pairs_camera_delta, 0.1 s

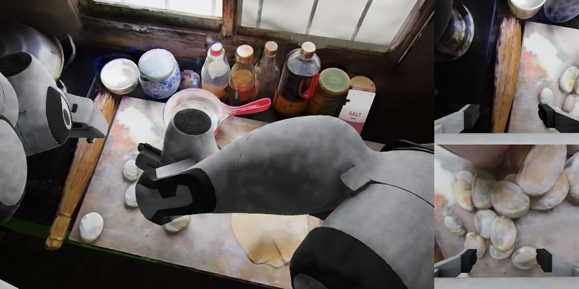R -109 104 857, -23 52 82, 89 46 -5, 78. L -358 -15 855, 0 45 89, 100 2 -1, 78. Camera 889, 0 -45 -89

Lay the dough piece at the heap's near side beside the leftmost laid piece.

R: position x=-5 y=+1 z=+17 rotation rx=+0.6 ry=+0.7 rz=+0.6 | L: position x=+0 y=+0 z=-1 rotation rx=+0.1 ry=+0.4 rz=+0.2
